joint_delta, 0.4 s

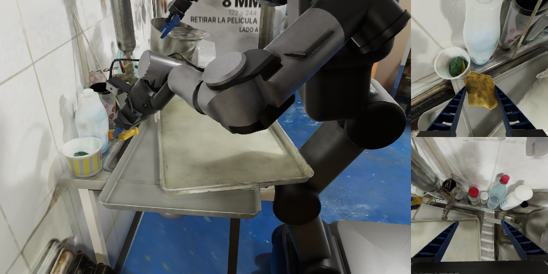R joints -36 -76 10 -106 109 -71 107, 497 -324 463, 59 16 -79, 26 -97 -1, 100. L joints -53 44 -54 -94 -144 -52 -130, 529 92 276, 61 -26 -75, -39 -92 0, 60. Camera 190 879 748, 11 -85 -51, -99 -12 0

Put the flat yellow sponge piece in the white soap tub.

R500500500500500500500501 L464491517617541530531484
